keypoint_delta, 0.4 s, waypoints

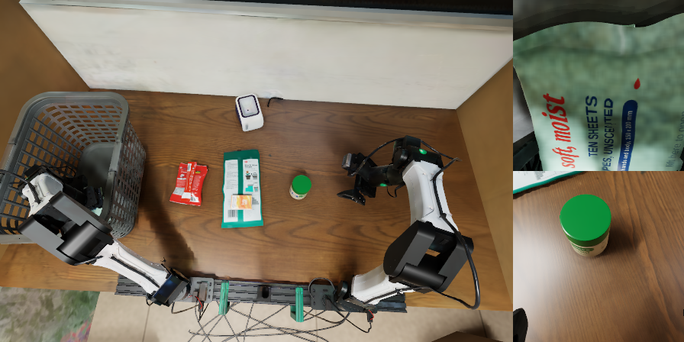R 288 744 294, -62 76 19, 30 0 96, 97. L -534 866 231, 0 100 -1, 89 0 46, 71. Camera 908, 2 92 40, 100 -2 0

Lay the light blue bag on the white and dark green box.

R500500500501500504498500496 L500445501492500501501499505
